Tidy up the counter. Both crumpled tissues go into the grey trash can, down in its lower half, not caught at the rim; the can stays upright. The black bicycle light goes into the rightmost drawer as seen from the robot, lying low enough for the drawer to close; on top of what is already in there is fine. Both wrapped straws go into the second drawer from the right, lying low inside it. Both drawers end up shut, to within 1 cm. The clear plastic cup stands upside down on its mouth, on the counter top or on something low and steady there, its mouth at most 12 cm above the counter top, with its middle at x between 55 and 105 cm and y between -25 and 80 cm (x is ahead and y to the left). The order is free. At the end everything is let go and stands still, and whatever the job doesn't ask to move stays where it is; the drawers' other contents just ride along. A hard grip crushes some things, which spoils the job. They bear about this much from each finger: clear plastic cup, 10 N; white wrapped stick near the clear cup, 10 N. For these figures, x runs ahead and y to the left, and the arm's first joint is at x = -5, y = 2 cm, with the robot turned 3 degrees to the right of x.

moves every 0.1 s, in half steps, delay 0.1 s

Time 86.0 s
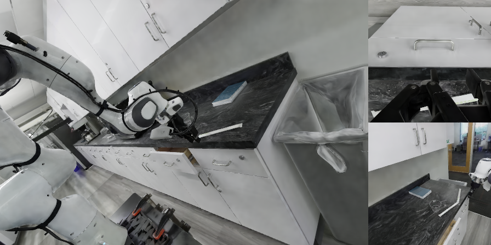C517 R464585429517597518428500569042e398443360

R492506485
R495504490
R496500496
hold
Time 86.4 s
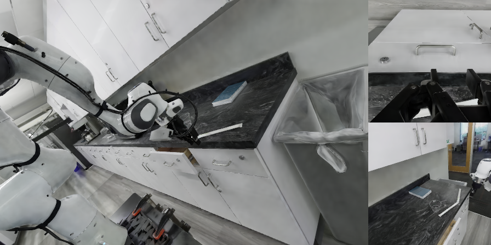C517 R463586427516597517428500570042e397443360

R500496502
R502496504
R502498504
hold
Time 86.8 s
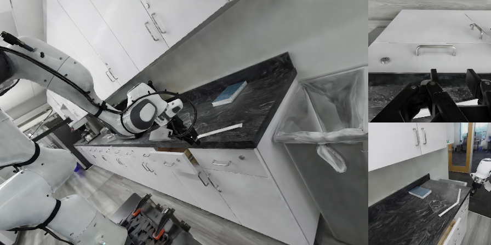C517 R463586427516597517428500570042e397443360

hold
R497502506e502500502
R492502515500494500500e503502506
R481504530502486498500e501502514
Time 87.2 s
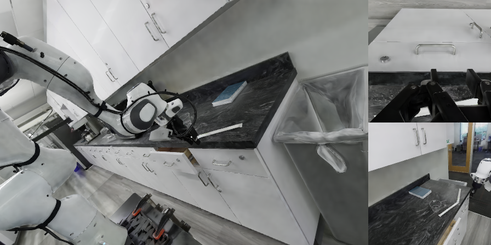C517 R463586427517597517428500569042e397443360

R469506550502474498500e501502524
R457508565502466496500e500504534
R446510576501458494500e498504540
R437510585501450492500e495504547
